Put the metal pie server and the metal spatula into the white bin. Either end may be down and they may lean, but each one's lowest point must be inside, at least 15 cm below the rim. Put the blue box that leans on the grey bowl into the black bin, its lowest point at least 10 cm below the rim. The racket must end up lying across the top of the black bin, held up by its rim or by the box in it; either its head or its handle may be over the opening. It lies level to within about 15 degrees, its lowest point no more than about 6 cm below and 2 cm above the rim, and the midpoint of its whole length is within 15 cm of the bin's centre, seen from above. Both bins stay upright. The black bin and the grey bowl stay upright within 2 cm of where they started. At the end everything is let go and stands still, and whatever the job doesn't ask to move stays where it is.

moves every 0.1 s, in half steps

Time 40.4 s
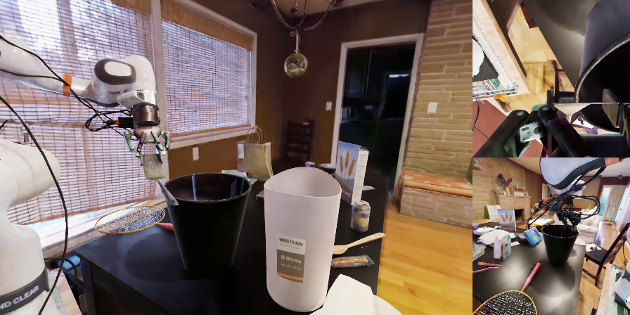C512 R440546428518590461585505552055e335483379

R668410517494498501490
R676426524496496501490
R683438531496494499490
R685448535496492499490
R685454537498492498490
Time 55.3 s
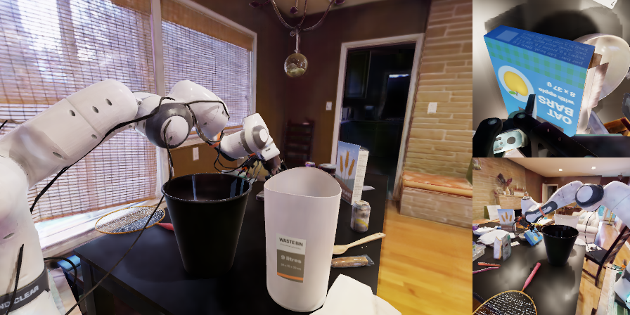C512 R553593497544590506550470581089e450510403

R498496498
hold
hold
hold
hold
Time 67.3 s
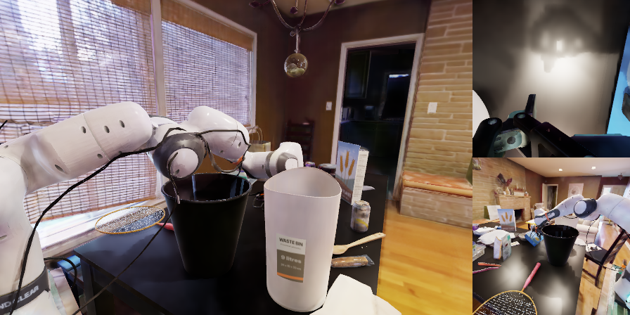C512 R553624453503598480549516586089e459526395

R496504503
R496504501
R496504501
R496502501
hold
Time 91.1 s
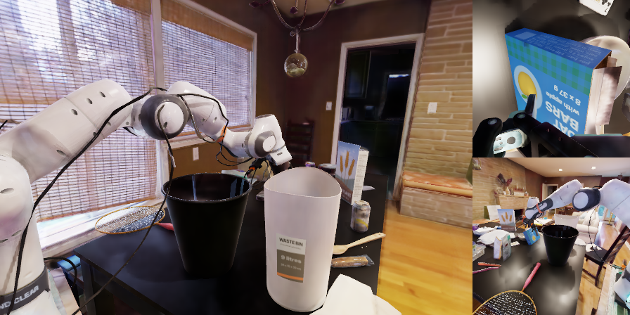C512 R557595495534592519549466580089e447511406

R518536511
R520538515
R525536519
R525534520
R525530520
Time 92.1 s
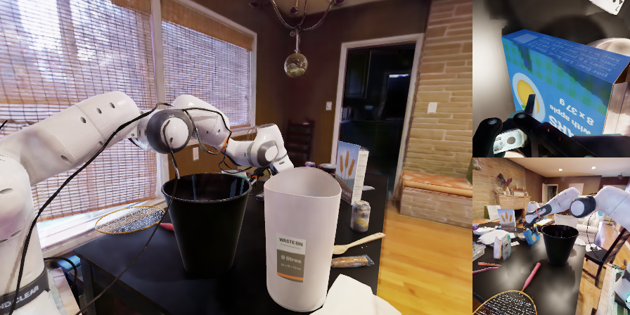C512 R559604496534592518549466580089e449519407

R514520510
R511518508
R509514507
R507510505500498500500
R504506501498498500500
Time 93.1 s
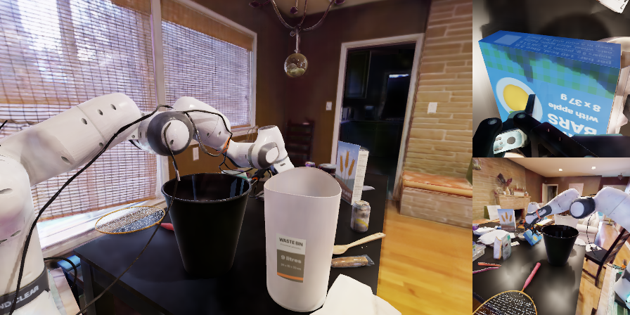C512 R560605495533593518549467580089e450520407

R487490482489498506500
R487488482489498506500
R487486480487498506495
R485486480487498508495
R485486478487498508494
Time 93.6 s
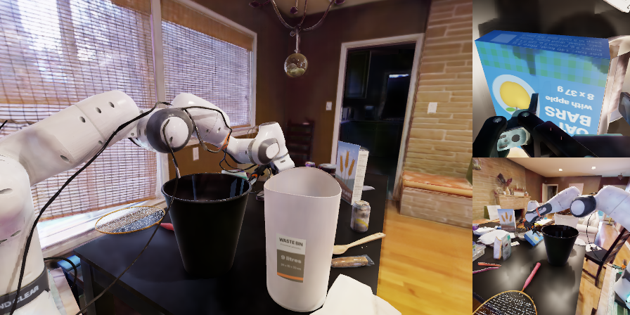C512 R558603493530594514551472581083e449518407

R485486478487498506500
R485486478485498506493
R484488476485496506495
R484492476485496506492
R486494476485498506495
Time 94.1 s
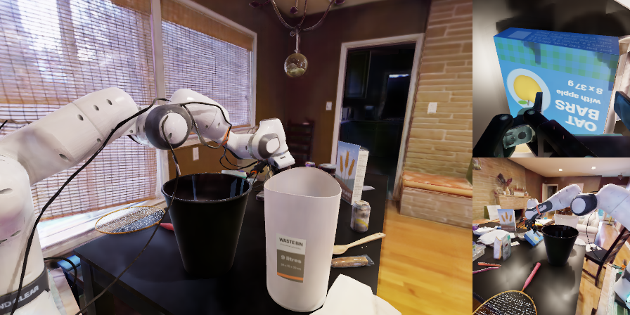C512 R556601490527596509551478583073e449516406

R486496474485498506490
R486496474485498506495
R488496473485498506492
R488496473485498506495
R490494475486498504492
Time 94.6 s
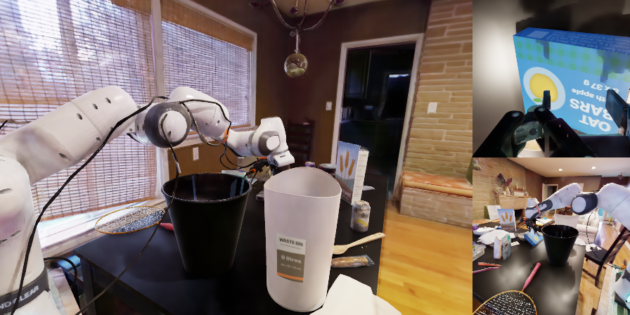C512 R553601486522597504552485584060e449515406

R493490477486496504500
R495492481488496502500
R496494484490498501500
R499496490492498499500
R499498490492498499500
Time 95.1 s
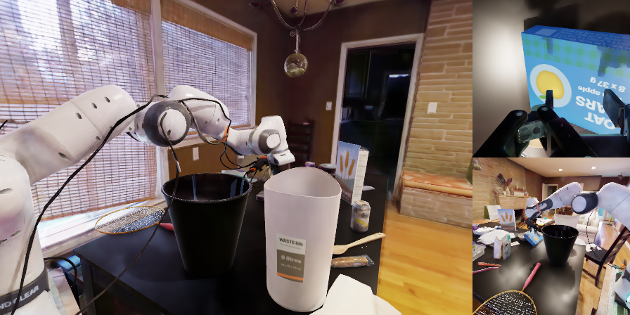C512 R553600484521598501552487584056e449514406

R499500492494498499460
R497500492494498499460
R497500494494498501460
R495500497496498501460
R498498500498500500466
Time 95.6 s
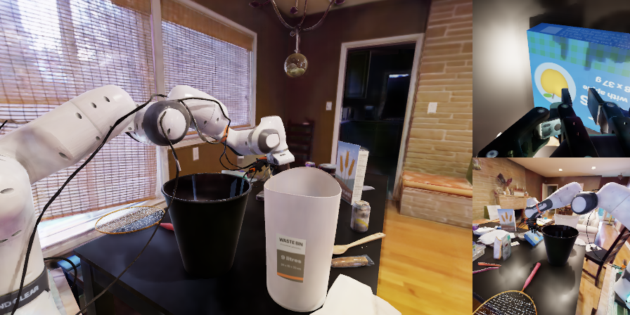C512 R552601483521598499551490585020e448514406

R500496502500500500475
R502498502500500500485
R502498502500500500494
hold
hold
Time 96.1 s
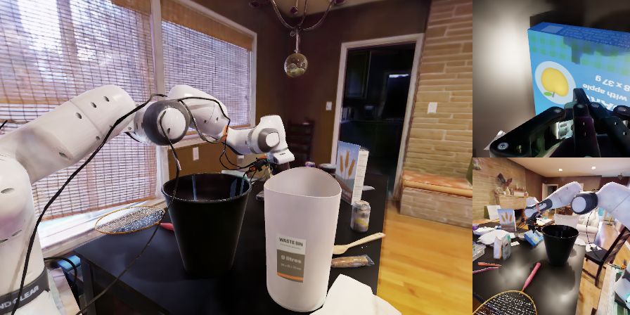C512 R552600483521598498551490585000e448514407

R503502504
R500504502
R501504504
R500504502
R500504502
R502504502
R502504502
R502504502
R502502502
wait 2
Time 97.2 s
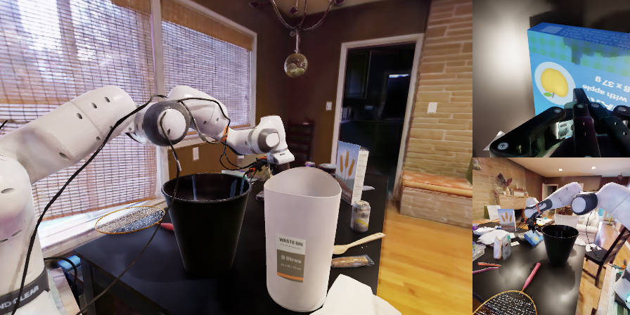C512 R552600483521598498551490585000e448515407

hold
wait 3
R502512486501500506500
R502524469501500510500
R503538451500500516500
R503546441501500520500
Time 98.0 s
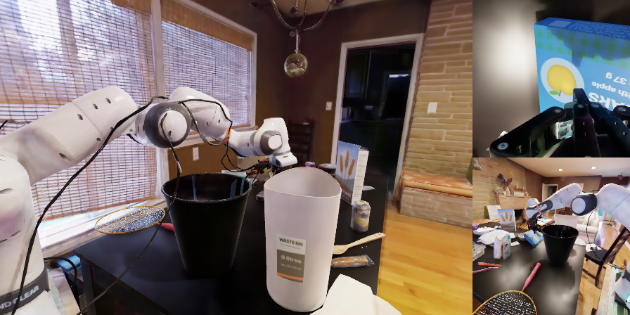C512 R554603479518598497551493586000e450516406

R499550437501500522500
R497550442504500524500
R495550452503500522500
R492550463505500519500
R493542479504500514500
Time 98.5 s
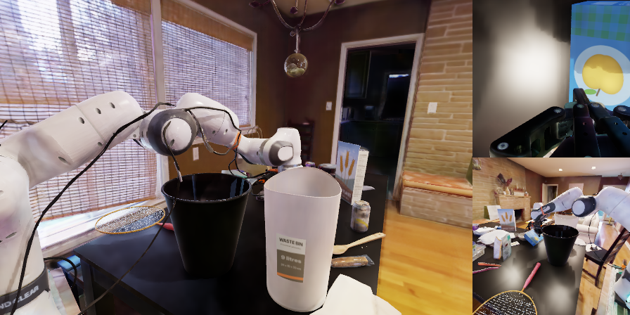C512 R555613467507600496552500586000e454519401

R493536491504500512500
R492530501503500508500
R493526505505500507500
R495526507505500505500
R497526507505500505500
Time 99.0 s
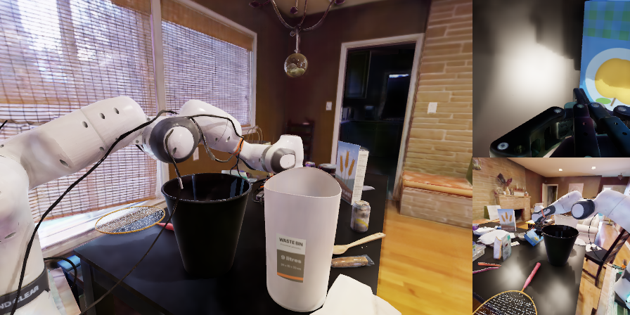C512 R554619465504600495551502586000e455523401

R497526507505502505500
R497524509505502503500
R497516509505502503500
R497508509505502503500
R497502509505502503500
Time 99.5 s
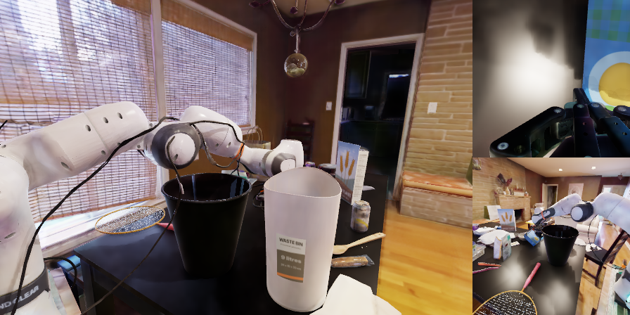C512 R555623465504600495551502586000e456527401

R497498509505502503500
R495498507505502503500
R495498507505502503500
R495500505
R496500503
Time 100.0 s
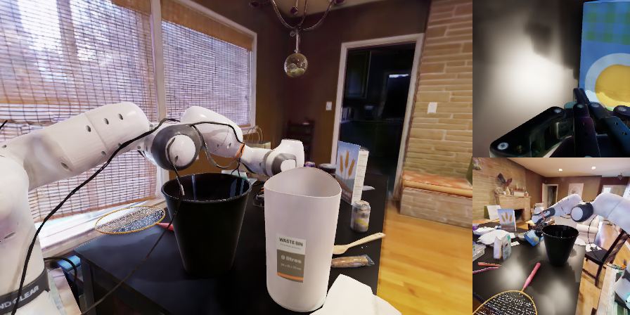C512 R555623466503600497552501586000e456527401

hold
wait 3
R500504500
R500510500
R500514500
R502518502502500500500
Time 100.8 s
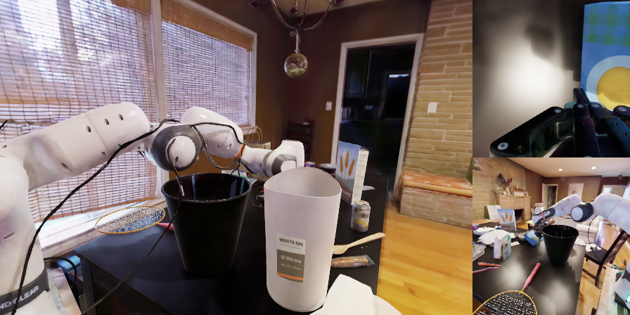C512 R554624466502600497552501585000e456527401

R505516503
R507514507506500497500
R509512509508500497500
R512510512508498497500
R514510514509498495500
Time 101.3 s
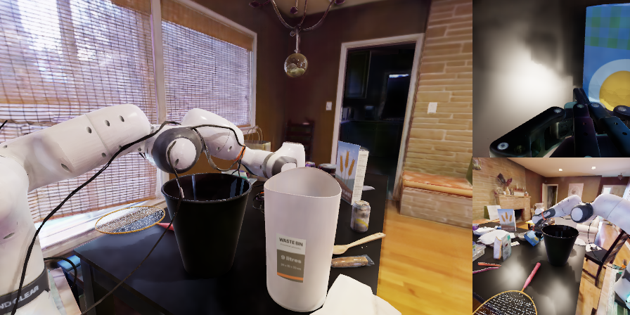C512 R553625466501600499552501585000e457528400

R517512516509498495500
R517512518511498492500
R517514520511498492500
R517514520511500492500
R515516518509500493500
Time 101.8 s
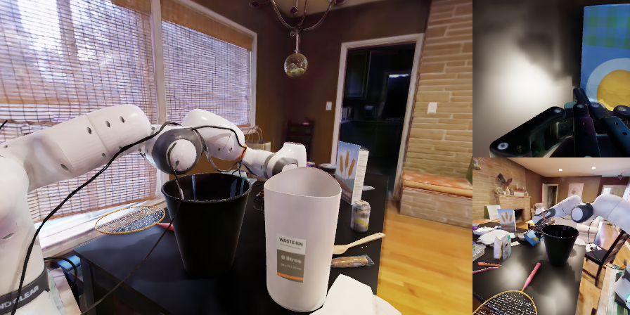C512 R555625467501600502552497585000e457529400

R515516516509500493500
R512516514507498493500
R510516513505498495500
R510516511505498495500
R510516511505498495500
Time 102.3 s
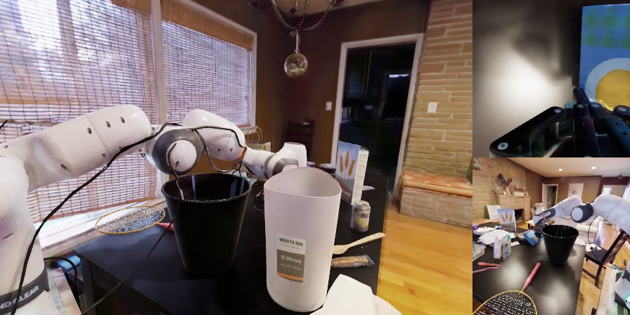C512 R555625468502600504552496585000e457529400

R510516511505500495500
R509516509503500495500
R505516507
R505514505
R505514503
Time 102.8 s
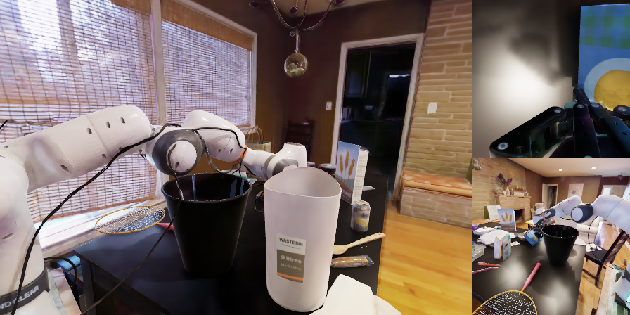C512 R556625469503600505552494585000e457529400

R503514504
R503514504
R505516505504500497500
R505516507
R505516509506500497500
R505516509506500497500
R505518509508500497500
